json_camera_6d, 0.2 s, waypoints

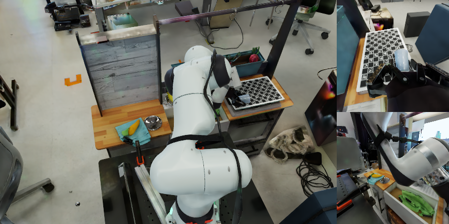R 402 -66 1454, 76 35 55, 8 78 -61, 61. Camera 1166, 0 -62 -79
{"arm": {"position": [0.402, -0.066, 1.454], "rotation": [0.641, -0.514, -0.569, 0.084, 0.785, -0.614], "gripper": 0.061}}

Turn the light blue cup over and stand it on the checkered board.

{"arm": {"position": [0.400, -0.068, 1.452], "rotation": [0.645, -0.513, -0.567, 0.084, 0.785, -0.614], "gripper": 0.060}}
